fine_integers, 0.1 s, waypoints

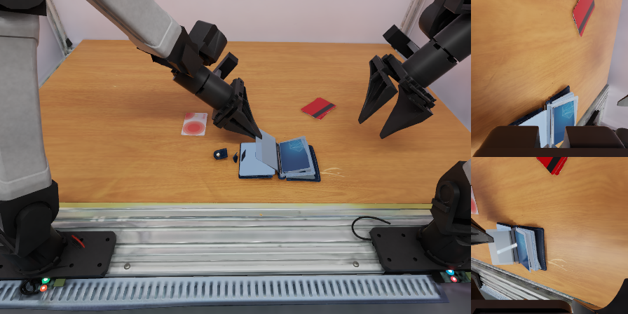R 188 -239 112, 4 52 -85, -10 -84 -53, 55. L 232 -32 50, -8 -78 -62, -4 -62 79, 2. Camera -196 31 425, 70 -3 -71, -3 -100 2
18773,-23922,11231,-25835,1441,-219,5529,23215,-3228,5001,22351,-911,-705,203

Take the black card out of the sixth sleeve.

18790,-23930,11211,-25910,1390,-118,5588,23229,-2165,4798,21881,-960,-807,0
